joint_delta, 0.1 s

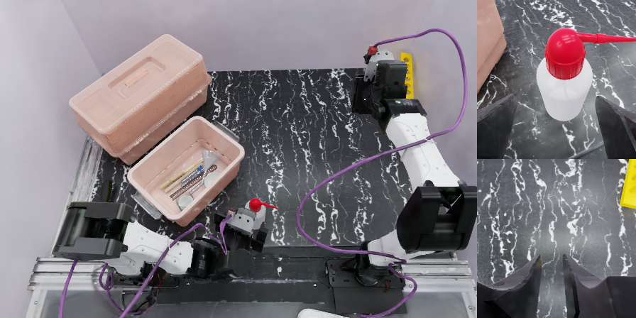R joints 0 86 74 -25 0 1, 428 -302 226, 81 1 -59, 0 -100 -1, 23. L joints -94 83 25 25 -68 -30, 130 14 95, 90 -38 -21, -39 -92 -2, 85. Camera -176 11 941, 50 3 -86, 1 -100 -3

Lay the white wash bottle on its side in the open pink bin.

R500500500500500500499 L537533500583554552501
